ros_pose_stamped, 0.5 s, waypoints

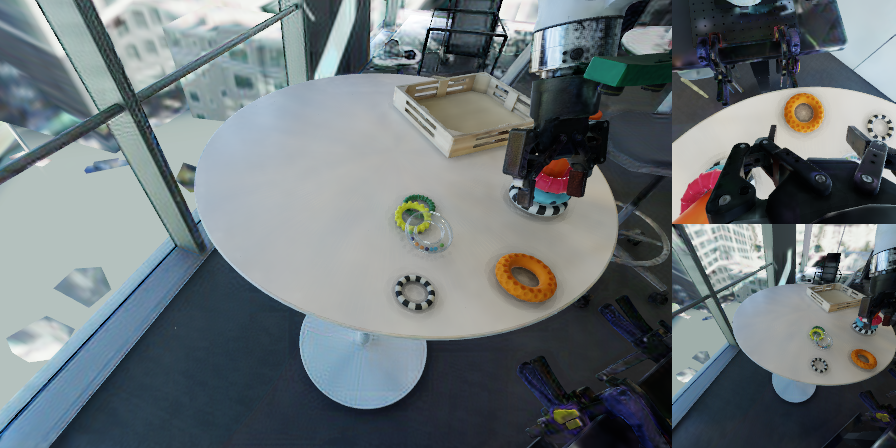R 427 62 132, -45 14 -88, 19 98 6, 88. Camera 276 493 443, 60 -33 -73, -48 -88 1
pose: {position: {x: 0.4270, y: 0.0616, z: 0.1322}, orientation: {x: -0.083, y: -0.966, z: -0.053, w: 0.240}}
gripper: {position: 0.0882}

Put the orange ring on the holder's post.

pose: {position: {x: 0.4236, y: 0.0803, z: 0.0426}, orientation: {x: -0.078, y: -0.936, z: -0.027, w: 0.341}}
